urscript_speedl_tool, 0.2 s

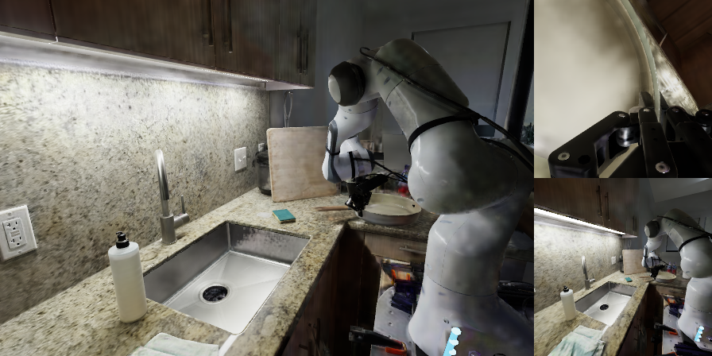R 396 442 1091, 27 96 12, -86 29 -42, 7. Camera 476, 0 25 97, 100 2 0

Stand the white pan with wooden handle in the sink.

speedl(in_tool([0.005, -0.043, -0.144, 0.02, -0.03, 0.01]), a=5)
rq_move(254)
